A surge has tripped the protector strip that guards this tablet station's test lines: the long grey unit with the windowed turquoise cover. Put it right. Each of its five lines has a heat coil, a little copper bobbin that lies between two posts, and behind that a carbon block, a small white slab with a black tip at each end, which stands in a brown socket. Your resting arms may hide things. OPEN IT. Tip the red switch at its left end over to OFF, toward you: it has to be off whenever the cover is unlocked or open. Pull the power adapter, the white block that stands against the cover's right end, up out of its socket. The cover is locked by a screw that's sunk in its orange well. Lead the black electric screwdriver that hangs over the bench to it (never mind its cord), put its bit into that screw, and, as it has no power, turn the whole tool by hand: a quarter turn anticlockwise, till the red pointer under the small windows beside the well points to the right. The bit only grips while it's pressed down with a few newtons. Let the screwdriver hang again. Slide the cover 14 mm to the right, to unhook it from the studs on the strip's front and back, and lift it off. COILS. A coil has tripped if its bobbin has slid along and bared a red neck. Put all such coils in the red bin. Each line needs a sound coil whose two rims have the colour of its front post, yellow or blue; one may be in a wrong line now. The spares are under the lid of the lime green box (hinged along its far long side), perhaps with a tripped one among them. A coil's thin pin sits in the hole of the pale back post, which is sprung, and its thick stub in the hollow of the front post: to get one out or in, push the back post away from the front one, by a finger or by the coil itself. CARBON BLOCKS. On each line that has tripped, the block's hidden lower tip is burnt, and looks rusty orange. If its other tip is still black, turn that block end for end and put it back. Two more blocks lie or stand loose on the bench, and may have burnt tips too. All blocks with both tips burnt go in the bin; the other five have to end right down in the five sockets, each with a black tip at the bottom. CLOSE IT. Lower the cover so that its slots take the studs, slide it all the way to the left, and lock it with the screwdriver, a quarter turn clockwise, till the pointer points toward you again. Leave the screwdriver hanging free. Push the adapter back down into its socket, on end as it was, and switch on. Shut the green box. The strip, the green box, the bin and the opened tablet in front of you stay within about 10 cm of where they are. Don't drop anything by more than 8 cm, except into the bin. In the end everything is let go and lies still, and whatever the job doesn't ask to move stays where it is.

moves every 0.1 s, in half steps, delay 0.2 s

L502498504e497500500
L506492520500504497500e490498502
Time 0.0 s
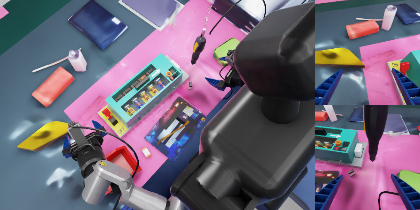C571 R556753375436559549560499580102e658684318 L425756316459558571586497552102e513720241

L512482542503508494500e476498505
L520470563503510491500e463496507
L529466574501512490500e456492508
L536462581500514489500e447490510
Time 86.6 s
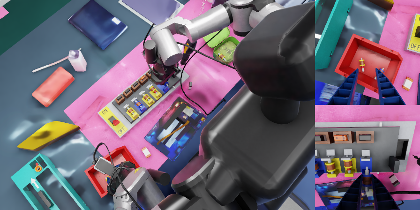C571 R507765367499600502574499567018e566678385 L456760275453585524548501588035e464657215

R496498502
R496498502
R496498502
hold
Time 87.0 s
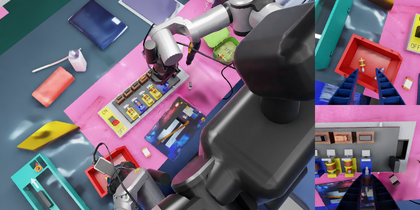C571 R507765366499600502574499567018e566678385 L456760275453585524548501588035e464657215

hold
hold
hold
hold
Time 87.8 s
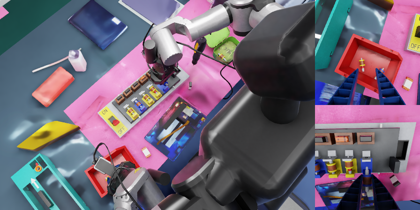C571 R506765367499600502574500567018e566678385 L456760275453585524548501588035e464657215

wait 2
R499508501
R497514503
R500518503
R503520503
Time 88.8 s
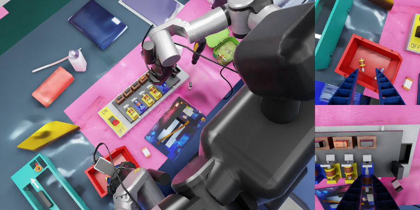C571 R505769368498600502574500567018e565679384 L456760275453585524548501588035e464657215

R497508509506500505490
R496508510506502505490
R493508513514502511490
R490508513523500519490
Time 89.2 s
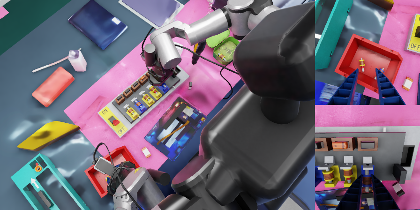C571 R504771368496600504574500568018e566680384 L456760275453585524548501588035e464657215

R493506510520498519490
R493506510517498516490
R495506509520500519490
R500508503523500522490
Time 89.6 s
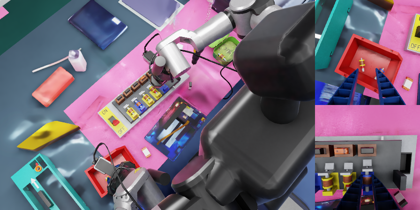C571 R502772371484597518574500567018e569682385 L456760275453585524548501588035e464657215

R504508498523498522490
R506508497525498521490
R504506498514500511490
R504504498
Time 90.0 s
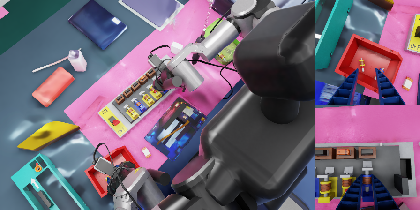C571 R501774371469589534574500567018e572686384 L456760275453585524548501588035e464657215

R504500498
R507502496
R506502497
R506500497
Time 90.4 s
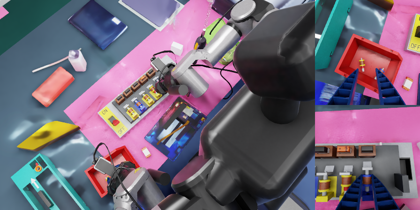C571 R502774371467587537574499567018e573688383 L456760275453585524548501588035e464657215

R508500494
R507502496
R504502498
hold
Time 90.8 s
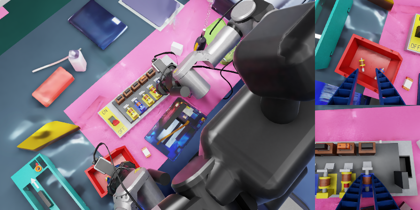C571 R503774370467587537574499567018e573688383 L456760275453585524548501588035e464657215

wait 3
R503502500499500499514
R503502500499500499511
R500500500500500500509
hold
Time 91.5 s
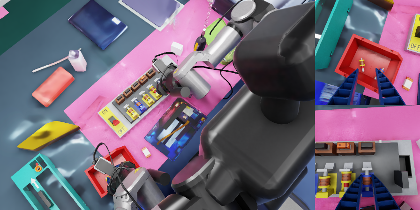C571 R503774369467587537574500567024e573688383 L456760275453585524548501588035e464657215

hold
hold
R510478490
R519454480
R531454461486518503500 L514502529500502500495
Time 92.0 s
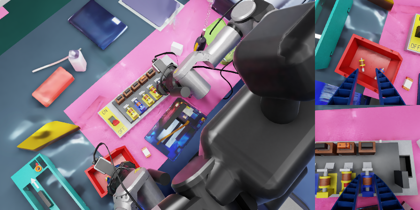C571 R504774369467587537574499567028e574688383 L456760275453585524548501588035e464658215

R542466446472536504500 L529502560500506500495
R552486442465548502500 L547502596504512498500
R552498442463554504500 L554504612504514498500
R557506449465556502500 L557506620503514500500
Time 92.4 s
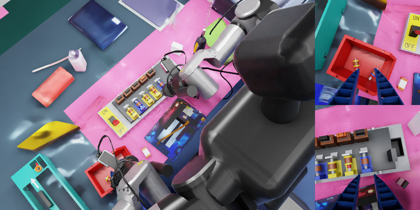C571 R512766361472591531585508553028e577688384 L460760283454585525550502587031e463665220

R558508456466558501500e542516502 L556504619503512500500
R557508466467560499500e544510503 L557504620503512500500
R554506474472558498500 L556502619504514501500
R559506484474562498500 L556502619504514501500
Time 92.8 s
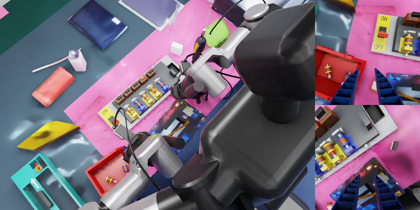C571 R523767350481597517598517510028e585693383 L471762306457585530558501581031e463683237

R561508491477564498500 L556502616501514501500
R562508504480564498500 L554504617501514501500
R561506511480564498500e572492505 L554506617503512503500
R561506522482564496500e575480511 L553514613503512503500
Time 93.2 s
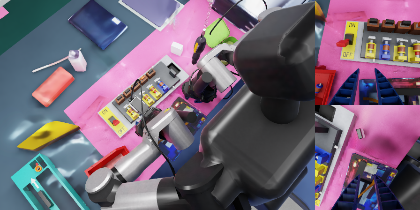C571 R535769348488599506592514463028e598696383 L483763330459584535566501575031e467694259

R560504532484564496500 L553520613501512501500e544506599
R559502545484566496500 L544524594501510501500e541500582
R561500552486566495500 L535522580501508501500
R558496566487566493500 L518516539
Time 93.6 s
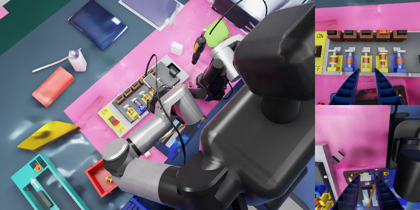C571 R547770352491600498565504424028e614693383 L494766353461583540572500569031e476698278

R557494571486566495500 L507504513
R553494586487566493500
R554496592486566489500
R547494599484564485500
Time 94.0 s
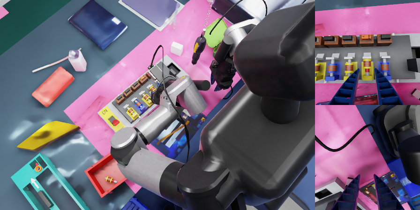C571 R558769364493599490523492403028e628685384 L497769360462583541574500568031e480698285

R543494604483564484500
R534498609484562479500
R531502609482562475500
R517508607482558472500
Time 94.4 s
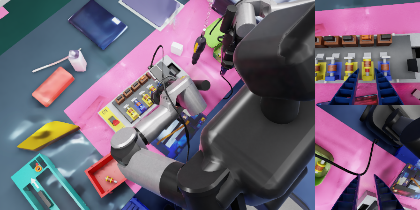C571 R568768382497598478476478405028e632677385 L497769360462583541574500568031e480698285

R510514606481556468500
R500516591482548469500
R496516576485538472500
R494510541491520483500
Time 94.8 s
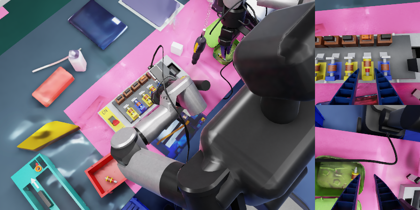C571 R574770403507593464436477427028e620680390 L497769360462583541574500568031e480698285

R490502513498506496500
R494500500
hold
hold
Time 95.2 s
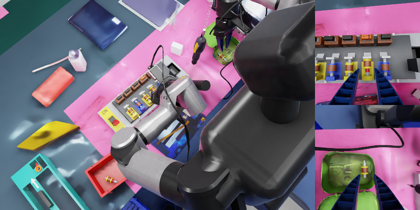C571 R573772410511590458425480437028e605682392 L497769360462583541574500568031e480698285

hold
L495510506
L490520510
L489522509
L490520507
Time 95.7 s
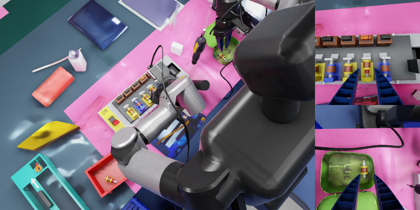C571 R573772410511590458425480437028e605682392 L496770361462583541574500568031e480698285

L493518504
L496510502
L499508501
L497510503
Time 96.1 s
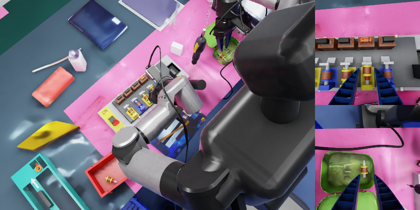C571 R573772410511590458425480437028e605682392 L495773363462583541574500568031e481699285

L494512503
L494512503
L497510503
L499506501499500501469
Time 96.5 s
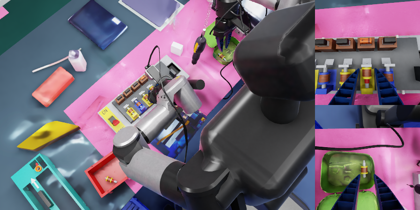C571 R573772410511590458425480437028e605682392 L494775364462583541574500568031e482699286

L499504499499500501469
L501502499500500500483
L501502499500500500483
L501502499500500500483
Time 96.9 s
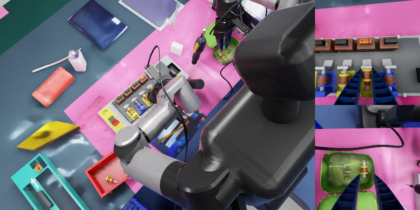C571 R573772410511590458425480437028e605682392 L493776364462583541574501568019e482699286

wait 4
L497500503
L493500507
L489498512
L488496513
L492496509
L495498506
L496494504490500490490
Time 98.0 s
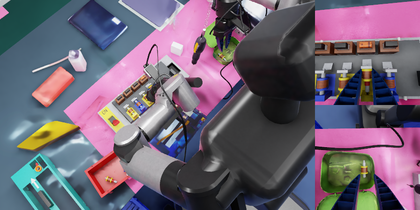C571 R573772410511590458425480437028e605682392 L492776365462583540574501567019e482699287

L496490504478500479490
L493488507480498478490
L492490509484498482490
L493492507484500485490
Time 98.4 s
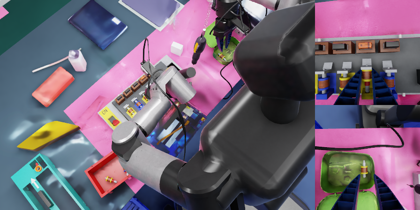C571 R573772410511590458425480437028e605682392 L493776365470590531574501567019e481696289

L493492507485498486490
L493492507485498486490
L495492506484498485490
L495492506484498485490
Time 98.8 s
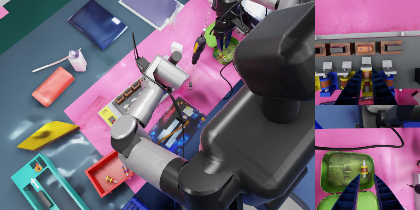C571 R573772410511590458425480437028e605682392 L493775365482597519575501567019e481692293

L493492507484498485490
L499494501487498488490
L504496496490498490490
L507498493490500490490e505482518
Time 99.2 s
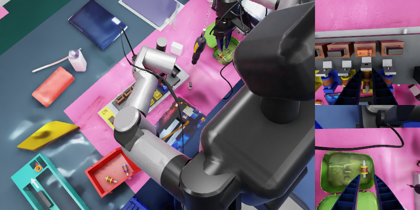C571 R573772410511590458425480437028e605682392 L493775365492599507575501566019e484689298

L507498493488500489490e506482520
L500500497494500495490
L503496497
L505492494497498497490
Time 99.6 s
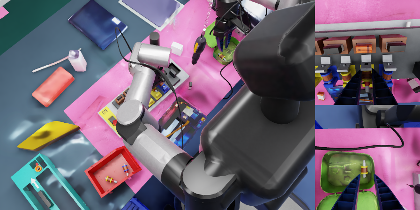C571 R573772410511590458425480437028e605682392 L494774363500600499575501566019e486686302

L504488493
L504486493497500497490
L504492496
L500496500
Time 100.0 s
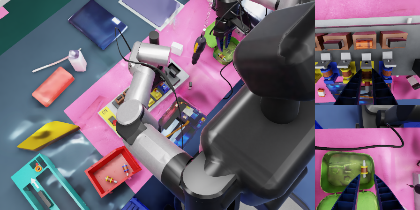C571 R573772410511590458425480437028e605682392 L496773361502600496574501567019e486686302

hold
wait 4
L497472497
L496444493
L475446457506496508490
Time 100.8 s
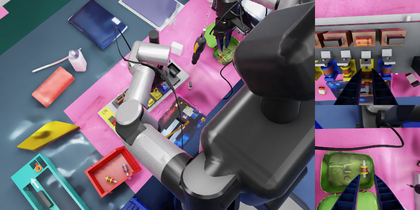C571 R573772410511590458425480437028e605682392 L496771361503600495574501567019e484685301

L457462418510492515490
L446484391509490517490
L450492390509490517490
L450498387509492517490
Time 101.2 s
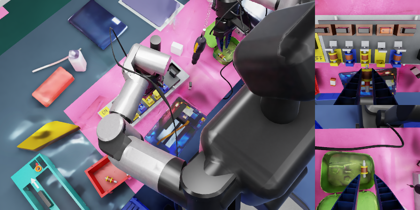C571 R573772410511590458425480437028e605682392 L490761350496600501571503571019e472684289

L450502387510492515490
Re497488506 L449504385510490515490
Re499488507 L450504387510490515490e470468383
R503498506 L453504387510490515490e478460383
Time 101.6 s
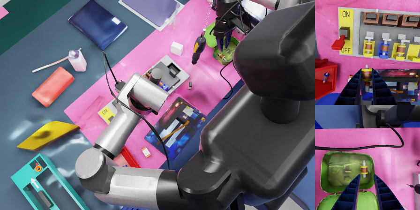C571 R573772410511590458425479437028e605682392 L478760329483598508565505576019e461682266

L452502385510490515490
L453502384512490514490
L453500384510490512490
L454498382510490512490
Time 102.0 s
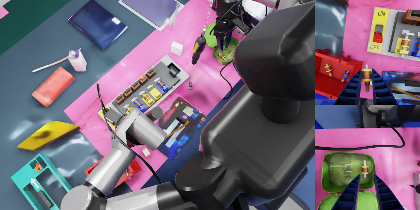C571 R573772410511590458425480437028e605681393 L466760307470594516558505582019e458674242

L453498384512490514490
L456502381510490512490
L456506381510490512490
L467536419504492507490
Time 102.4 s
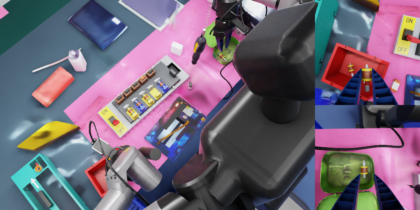C571 R573772410511590458425480437028e605681393 L455758285459588523551502586019e462661221

L477566454500496503490
L486570492
Re497490506 L491568497
Re497490506 L499540501
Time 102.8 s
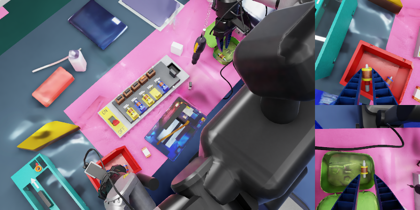C571 R573772410511590458425480437028e605681393 L448764273452584525547501588019e465656214

R506500503 L504514498
L504504498
L504504498
L504502498
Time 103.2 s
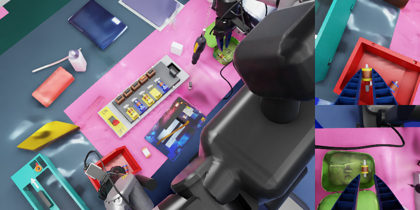C571 R573772410511590459425480436028e605680394 L446772273452584525547501588019e465663215

L504502498
L504502498
L504502498
hold
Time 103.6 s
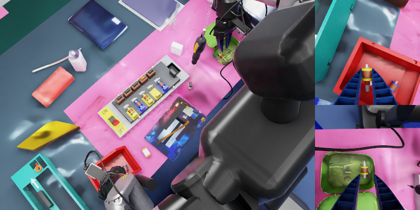C571 R574772410511590458425480437028e605680394 L446772273453584525547501588019e465663215

hold
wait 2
R501522499496500507495
R504540498493500513495
R507534496495502509500
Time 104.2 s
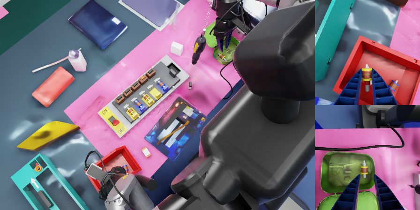C571 R573773410510590458426479437027e605680394 L447772273453585525547501588019e466663215

R505528491496502504500
R500526492497500506500
R501526490
R503520494
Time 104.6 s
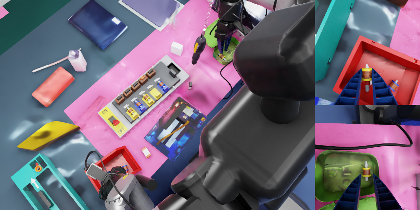C571 R574779410505589455427473438024e603683392 L447772273453585525547501588019e466663215

R501516493
R500514494
R500514494
R501512496
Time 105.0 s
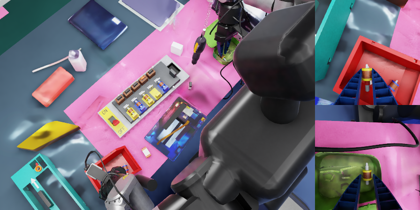C571 R574782409504589455426472438024e602684391 L447772273453585525547501588019e466663215

R500512494
R500512494
R500510494
R500506497499498501475
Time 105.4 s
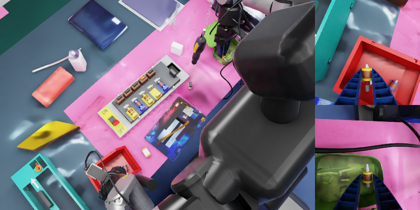C571 R574785408503589455426472438024e600686391 L447772273453585525547501588019e466663215

R500504497499498501475
R500502497499498501482
R500500497499498501482
R500500497500498500482
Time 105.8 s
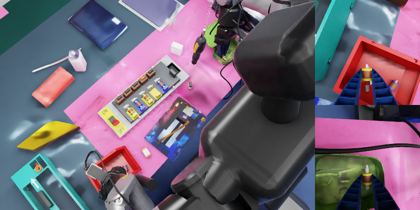C571 R575786408503589455427472438018e599686390 L447772273453585525547501588019e466663215

hold
hold
hold
hold
